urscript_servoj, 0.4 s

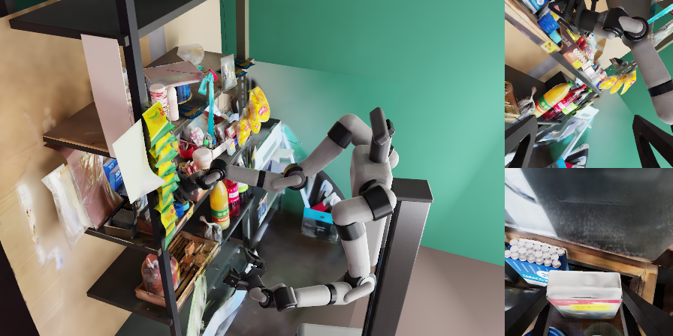R joints -32 -27 13 -66 -19 46 2, 772 -75 69, 82 1 -57, 1 -100 0, 54. L joints 21 9 36 -125 39 71 -74, 459 194 36, 53 -83 16, -55 -20 81, 81. Torso joints 707. Base. Camera 279 1336 1197, 10 -82 -56, -99 -12 0
servoj([-0.5656, -0.4682, 0.2277, -1.1482, -0.3240, 0.7997, 0.0264]) # right
rq_move(102) # right
servoj([0.3648, 0.1518, 0.6251, -2.1836, 0.6808, 1.2394, -1.2891]) # left
rq_move(26) # left
set_torso([0.707])
set_base([0.000, 0.000, 0.0000])

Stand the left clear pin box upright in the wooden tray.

servoj([-0.5591, -0.4635, 0.2215, -1.1523, -0.3240, 0.7958, 0.0264]) # right
rq_move(73) # right
rq_move(29) # left
set_base([0.000, 0.000, -0.0001])
